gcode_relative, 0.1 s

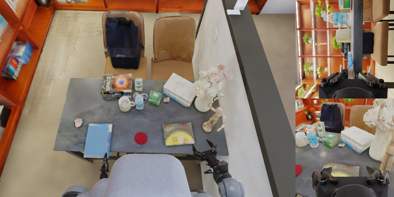R 302 -326 235, 80 23 -55, 28 -96 0, 89. L 274 247 8, 100 0 0, 0 0 -100, 15. Camera 45 -37 1296, 45 1 -89, 1 -100 0

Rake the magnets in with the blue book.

T2 G91 G1 X0.7 Y-0.3 Z1.3 A0.1 B-0.2 C0.0 S0.0
